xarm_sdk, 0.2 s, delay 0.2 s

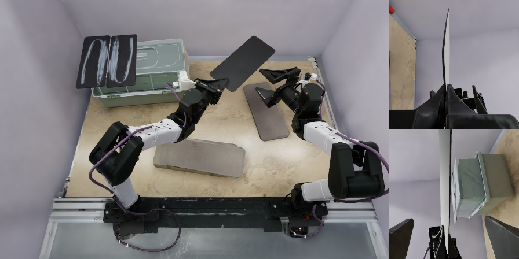R 400 -188 258, 88 47 -5, -4 -3 -100, 92. L 392 -48 267, 88 -47 -2, -5 -13 99, 2. Camera -177 51 966, 48 1 -88, -3 -100 -3
right.set_servo_cartesian([399.8, -188.4, 258.3, -92.9, -0.1, -61.9])
right.set_gripper_position(842)
left.set_servo_cartesian([392.5, -48.3, 267.3, 91.2, -8.2, 62.0])
left.set_gripper_position(16)

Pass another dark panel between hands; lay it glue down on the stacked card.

right.set_servo_cartesian([413.9, -183.4, 274.2, -90.8, 0.0, -63.8])
right.set_gripper_position(850)
left.set_servo_cartesian([385.7, -59.9, 273.0, 91.1, -0.1, 60.9])
left.set_gripper_position(0)
